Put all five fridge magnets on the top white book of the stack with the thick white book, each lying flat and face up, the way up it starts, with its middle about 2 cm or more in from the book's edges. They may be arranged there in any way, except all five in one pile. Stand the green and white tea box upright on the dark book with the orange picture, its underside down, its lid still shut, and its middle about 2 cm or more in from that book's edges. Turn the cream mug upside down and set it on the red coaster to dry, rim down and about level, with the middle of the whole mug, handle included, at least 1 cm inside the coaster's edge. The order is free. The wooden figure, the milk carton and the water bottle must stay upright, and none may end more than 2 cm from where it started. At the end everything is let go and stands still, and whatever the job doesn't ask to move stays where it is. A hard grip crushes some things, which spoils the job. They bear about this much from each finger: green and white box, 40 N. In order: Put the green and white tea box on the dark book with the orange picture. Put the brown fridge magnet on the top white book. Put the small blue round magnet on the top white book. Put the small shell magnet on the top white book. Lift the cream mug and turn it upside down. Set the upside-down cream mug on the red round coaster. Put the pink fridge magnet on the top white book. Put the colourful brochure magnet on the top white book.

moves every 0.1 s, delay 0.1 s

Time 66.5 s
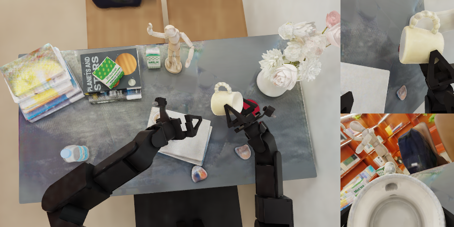C581 R548710290441491580558564550083e588718176 L512703274571554545562422494099e414683213

R515481479505503519490 L522494491513500487500
R514481479505503519490 L524495491512500486500
R514480480505503519490 L527494492512499486500
R515480481505503519490 L528495492512499487500
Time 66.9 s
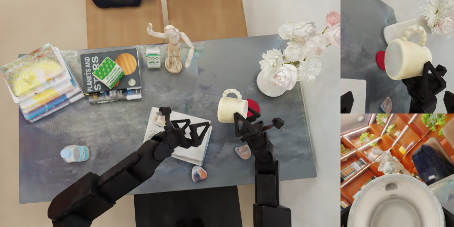C581 R553705282449472581540576551083e586719168 L520698271580528554546415475099e417691206

R515479482505503519490 L527498492512499487500
R517478483505503519490 L527501492511500488500
R516476483505503519490 L530504490510500488500
R517475484505503519490 L531502491510499488500
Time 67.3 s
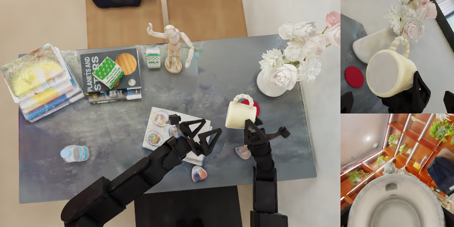C581 R558698277461456581518583553083e583719163 L530692268582499557530415456099e424699202

R516475486506503517490e499499490 L531503491509499489500
R514478489505503514490e503498493 L527504492508500491500
R510481490504502511490 L522506494506500494500
R506483491504501509490 L518507496504499495500
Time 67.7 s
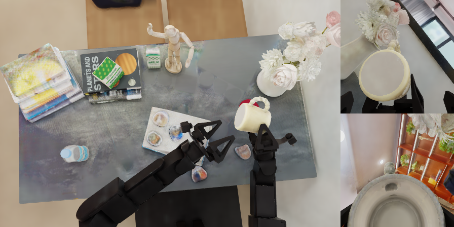C581 R565692273475446581503583556083e582719160 L539689265581479555518420443099e432704201

R507484492504501508490 L516506495504499495500
R505485493503501507490 L515506495503500496500
R504486493503501507490e506499497 L513507496502500497500
R504487493503501506490e507498498 L511506497502500498500
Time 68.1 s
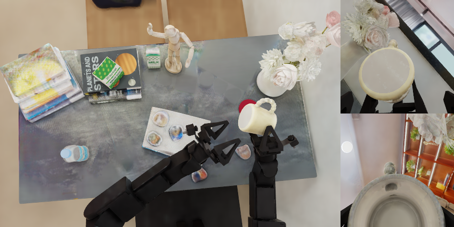C581 R568689272484443580495582557083e582718159 L543688264579469554513423438099e437706202

R501489494503499502490 L510507497501500498500
R506489495503500504490 L510506497502499498500
R507488495503501506490 L512505496503500497500
R504488495503501504490 L511505496502500497500
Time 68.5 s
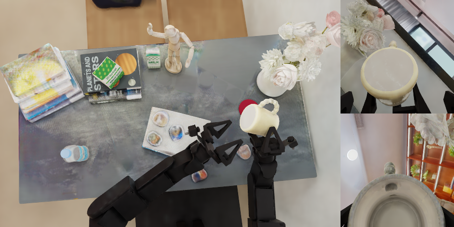C581 R568688271486441580490581558083e582718158 L545687263577463552509426433099e439706202

R502490495503500502490 L508508498
R501492496e507499499 L506508498
R501493496e507499499 L505507497
R501494496 L505506497
